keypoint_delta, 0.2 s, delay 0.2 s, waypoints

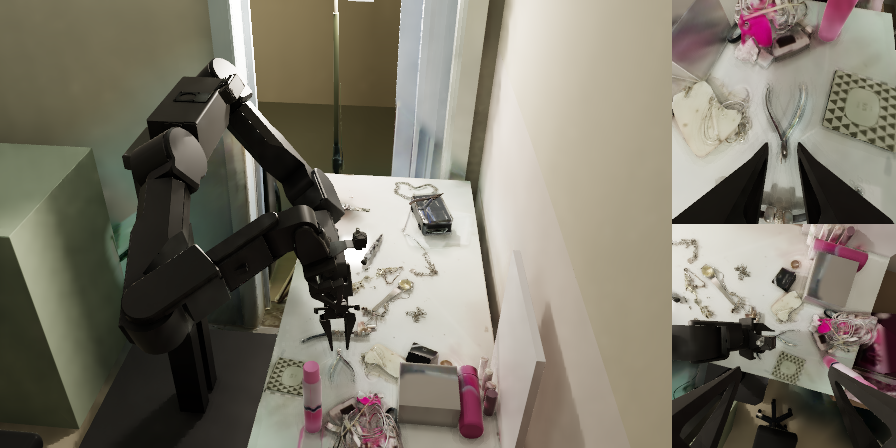R -8 825 976, 33 94 6, 16 0 -99, 99. L 8 1038 1023, 8 76 -64, -99 -1 -13, 32. Camera 1062, 0 56 83, 100 0 0

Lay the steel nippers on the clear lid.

R498499500504500500502500500 L498512498496501499505501500
